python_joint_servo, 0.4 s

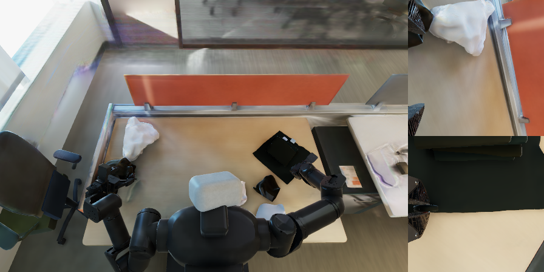R joints 107 -114 -67 -68 -146 9 -32, 449 -582 19, 26 -26 -93, -76 -65 -3, 9. L joints 11 16 45 -132 -17 55 -81, 383 440 258, 76 -32 -57, -40 -92 -1, 92. Camera -134 37 1366, 55 -1 -83, -1 -100 1
right.servo_j([1.872, -1.992, -1.173, -1.195, -2.545, 0.159, -0.559])
right.gripper.move(0.009)
left.servo_j([0.197, 0.279, 0.789, -2.312, -0.301, 0.955, -1.415])
left.gripper.move(0.092)

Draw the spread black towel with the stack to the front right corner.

right.servo_j([1.881, -1.968, -1.179, -1.242, -2.564, 0.102, -0.590])
right.gripper.move(0.000)
